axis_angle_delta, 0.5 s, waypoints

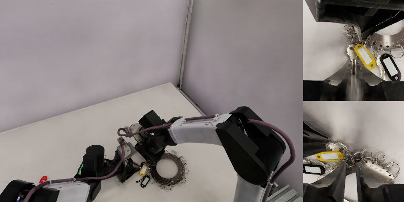R 346 -182 31, 38 25 -89, 55 -83 0, 18. L 349 -126 22, 9 -94 -33, -99 -10 2, 6. Camera -33 0 714, 67 -33 -66, -44 -90 0

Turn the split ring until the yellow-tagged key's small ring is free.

right position: 0.0 0.3 0.1; rotation: 0.86 -0.03 0.51 0.3; gripper: 1.4
left rotation: -0.49 -0.64 0.60 0.1; gripper: 0.0
